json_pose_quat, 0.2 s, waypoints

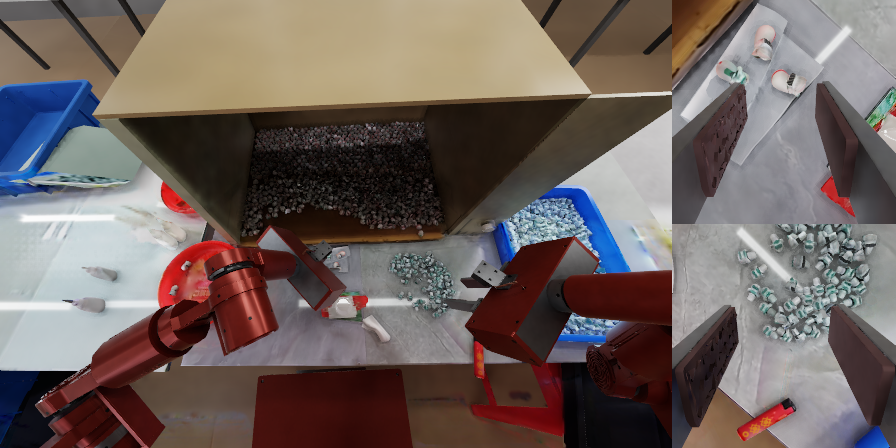R 448 -274 143, 21 18 -96, 67 -74 0, 46. L 539 -31 58, 26 -34 -91, -75 -66 3, 35. Base. Camera 374 -52 589, 45 0 -89, -5 -100 -2
{"right": {"position": [0.448, -0.274, 0.143], "rotation": [0.049, -0.925, -0.355, -0.130], "gripper": 0.046}, "left": {"position": [0.539, -0.031, 0.058], "rotation": [0.103, 0.891, -0.399, 0.191], "gripper": 0.035}, "base": [0.000, 0.000, 0.000]}

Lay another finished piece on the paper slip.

{"right": {"rotation": [0.047, -0.926, -0.351, -0.133]}, "left": {"position": [0.536, 0.017, 0.071], "rotation": [0.105, 0.932, -0.308, 0.163], "gripper": 0.037}}
